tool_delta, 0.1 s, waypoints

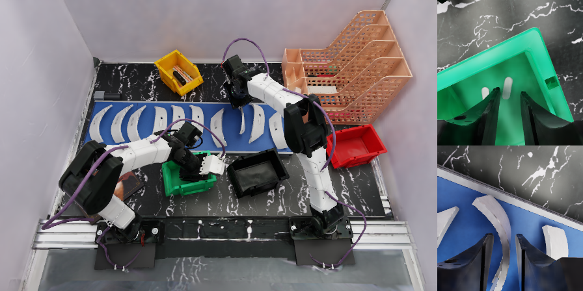R 86 880 671, -7 88 46, 91 -13 40, 23. L -63 912 379, 51 85 -11, -20 -1 -98, 22. Camera 946, 1 87 49, 100 -1 0

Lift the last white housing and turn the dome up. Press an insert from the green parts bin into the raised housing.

R492502512499499502499 L498495508501500502501
